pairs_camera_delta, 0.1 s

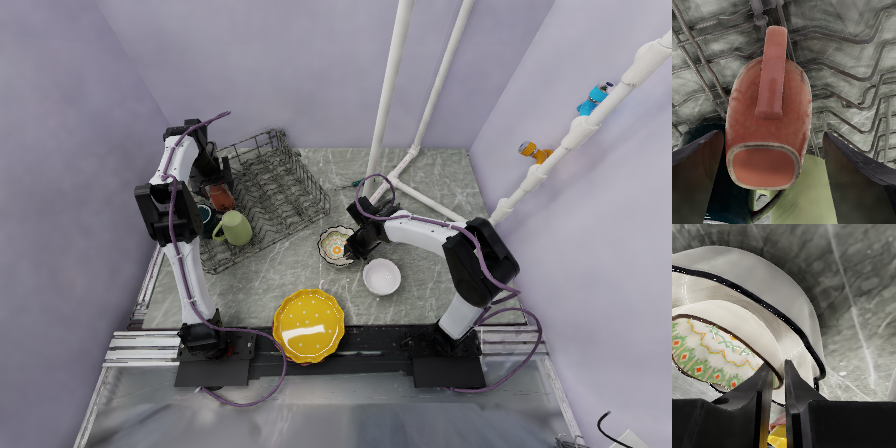R 39 94 893, -23 32 92, 66 75 -10, 8. L -389 -105 955, -5 35 94, 95 -26 15, 75. Camera 855, 2 -52 -86

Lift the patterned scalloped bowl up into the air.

R: position x=+2 y=+2 z=+0 rotation rx=-0.4 ry=+0.2 rz=-0.7 grip=-8 | L: position x=+1 y=+0 z=+1 rotation rx=-0.3 ry=-0.1 rz=-0.2 grip=+2
